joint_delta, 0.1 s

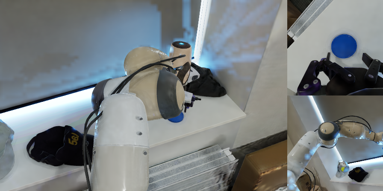R joints -15 56 -19 -75 20 130 -7, 657 -363 32, 2 -2 -100, 55 83 -1, 88. Camera -185 1 907, 73 -19 -66, -25 -97 0

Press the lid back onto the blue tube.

R503505501484499513500500
